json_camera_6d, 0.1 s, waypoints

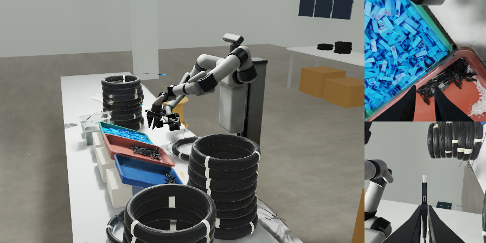R -29 8 1979, 26 5 -96, 14 99 9, 7. L -175 31 1944, -27 95 18, 91 31 -27, 22. Camera 844, 0 -94 -34
{"right": {"position": [-0.029, 0.008, 1.979], "rotation": [-0.956, 0.153, -0.249, 0.135, 0.987, 0.087], "gripper": 0.007}, "left": {"position": [-0.175, 0.031, 1.944], "rotation": [0.307, -0.089, 0.947, 0.912, 0.311, -0.267], "gripper": 0.022}}

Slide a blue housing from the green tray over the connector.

{"right": {"position": [-0.029, 0.007, 1.979], "rotation": [-0.956, 0.153, -0.250, 0.136, 0.987, 0.083], "gripper": 0.000}, "left": {"position": [-0.212, 0.045, 1.967], "rotation": [0.258, -0.177, 0.950, 0.920, 0.345, -0.185], "gripper": 0.022}}
